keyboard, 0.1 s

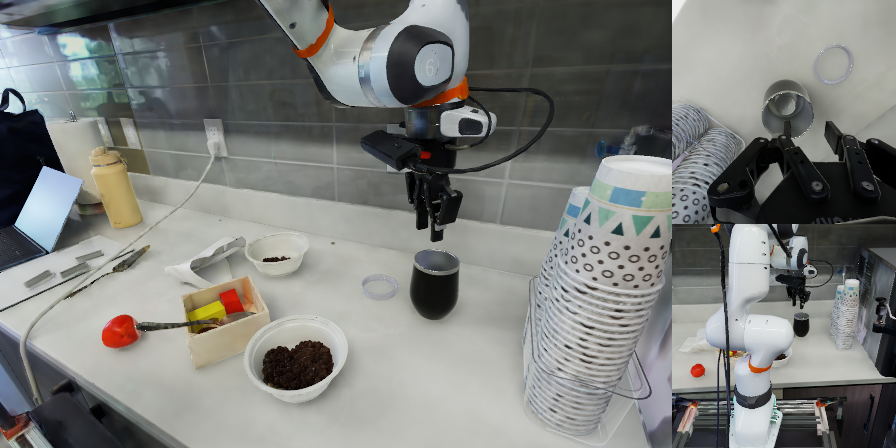R 155 257 529, 5 100 4, -28 -2 96, 42. Camera 425, -2 41 91, 100 4 0

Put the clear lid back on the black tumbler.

> a7 f1 w5 q2 z41
